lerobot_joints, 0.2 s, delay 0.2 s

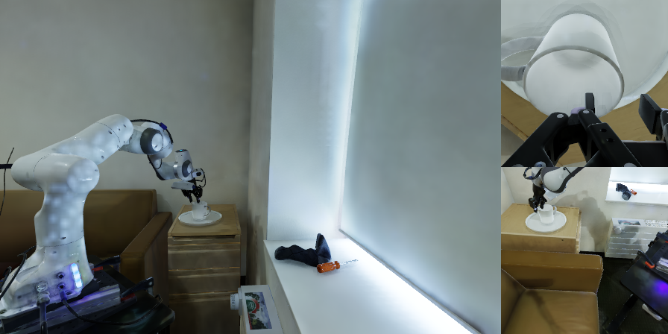R joints 19 59 7 -69 -16 148 14, 771 347 452, 34 11 -93, -31 95 0, 44. Camera -209 -852 852, 78 61 -12, 61 -79 0
{"j1.pos": 19.4, "j2.pos": 59.4, "j3.pos": 7.2, "j4.pos": -68.6, "j5.pos": -15.8, "j6.pos": 148.3, "j7.pos": 14.2, "grip.pos": 53}

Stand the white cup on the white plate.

{"j1.pos": 16.1, "j2.pos": 40.3, "j3.pos": 8.8, "j4.pos": -90.1, "j5.pos": -15.5, "j6.pos": 149.2, "j7.pos": 14.2, "grip.pos": 100}
